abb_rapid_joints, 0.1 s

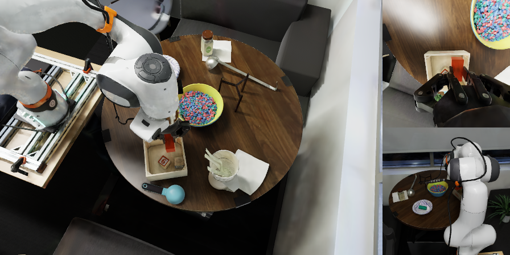R joints 1 5 -2 -119 0 125 60, 566 -14 107, 1 0 -100, 88 48 1, 28. Camera 738 -277 817, -15 41 -90, 93 36 1
MoveAbsJ [0.6,4.5,-2.1,-119.2,-0.1,125.0,59.6], vmax, fine, tool0;
g_MoveTo 28.5;

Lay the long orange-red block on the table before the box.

MoveAbsJ [0.7,4.4,-2.1,-118.0,-0.4,122.8,60.2], vmax, fine, tool0;
g_MoveTo 0.0;
